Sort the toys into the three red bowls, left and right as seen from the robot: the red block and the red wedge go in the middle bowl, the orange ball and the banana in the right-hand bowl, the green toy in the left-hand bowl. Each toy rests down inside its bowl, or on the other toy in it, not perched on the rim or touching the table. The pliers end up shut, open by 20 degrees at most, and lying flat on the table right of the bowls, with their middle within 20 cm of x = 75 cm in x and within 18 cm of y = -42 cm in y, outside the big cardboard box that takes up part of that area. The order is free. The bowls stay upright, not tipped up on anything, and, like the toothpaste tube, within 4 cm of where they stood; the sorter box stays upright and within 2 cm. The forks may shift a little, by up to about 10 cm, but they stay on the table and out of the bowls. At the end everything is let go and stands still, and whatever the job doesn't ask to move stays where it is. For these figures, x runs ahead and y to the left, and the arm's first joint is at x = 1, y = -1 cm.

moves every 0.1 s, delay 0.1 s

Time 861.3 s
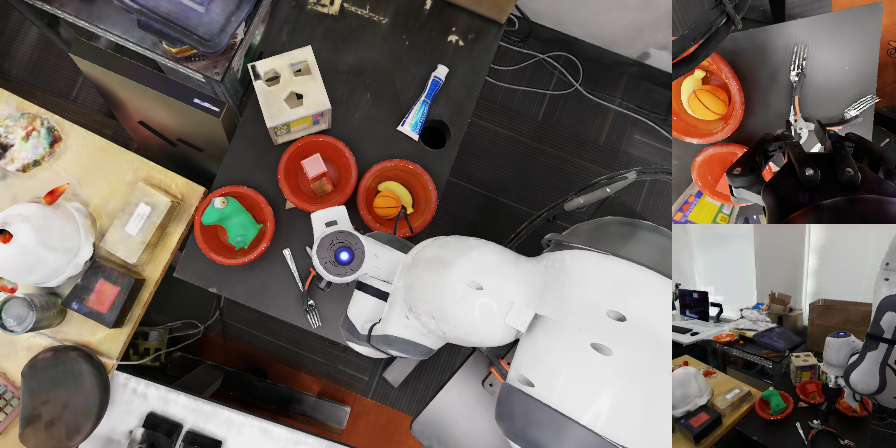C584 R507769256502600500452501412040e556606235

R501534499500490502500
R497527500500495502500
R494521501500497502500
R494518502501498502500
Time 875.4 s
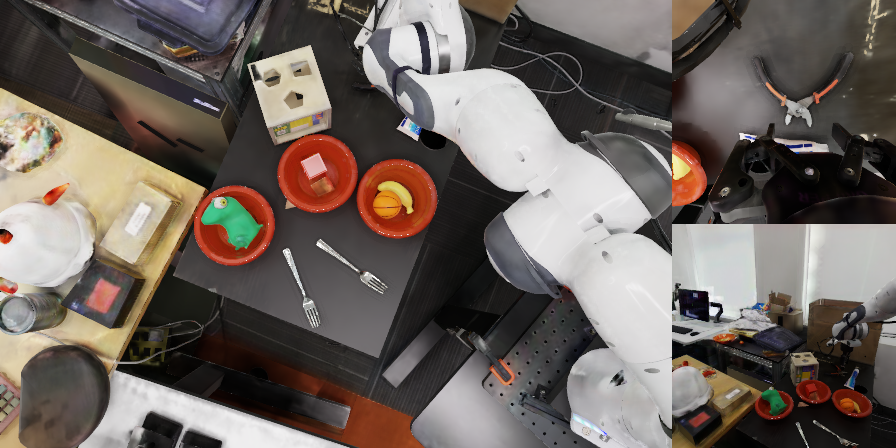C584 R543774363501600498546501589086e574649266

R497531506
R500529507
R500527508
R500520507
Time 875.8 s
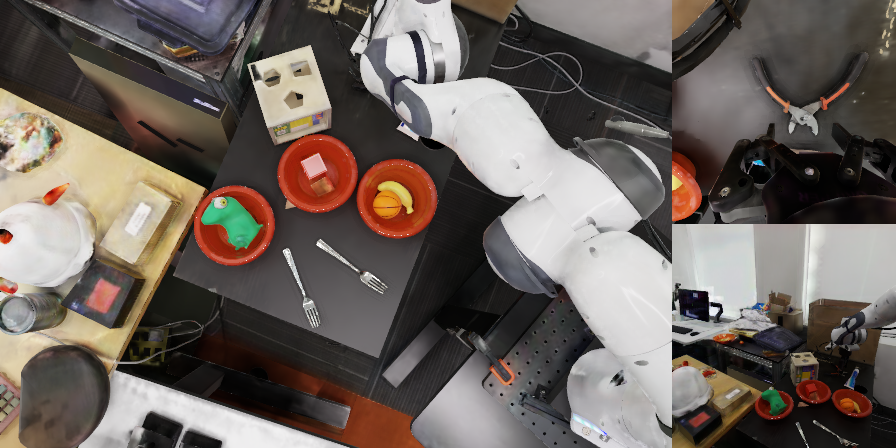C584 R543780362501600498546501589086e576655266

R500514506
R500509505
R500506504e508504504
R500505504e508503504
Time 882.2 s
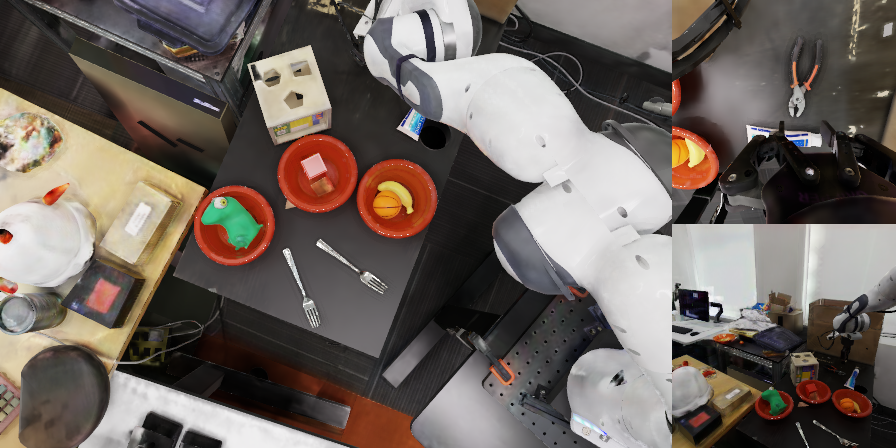C584 R543762363501600499547500589058e573636266

hold
hold
hold
hold
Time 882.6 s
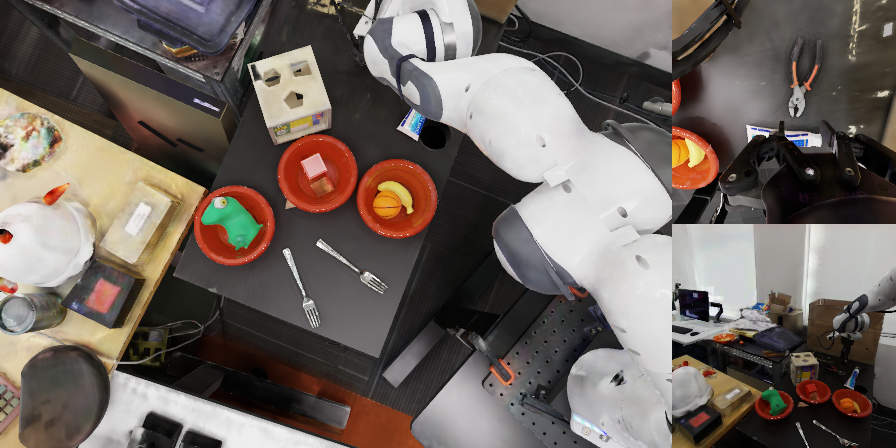C584 R543762363501600499547500589058e573636266

done
